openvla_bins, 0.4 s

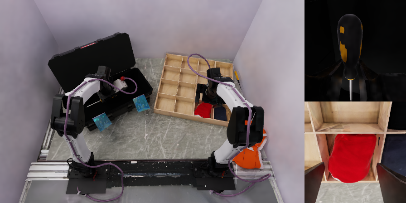R 295 14 1015, 6 23 97, 98 17 -10, 86. L -268 -20 1059, 7 22 97, 50 84 -23, 25. Camera 956, 1 -52 -86

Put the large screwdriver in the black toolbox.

128 128 128 128 128 128 250 128 132 136 124 130 127 0
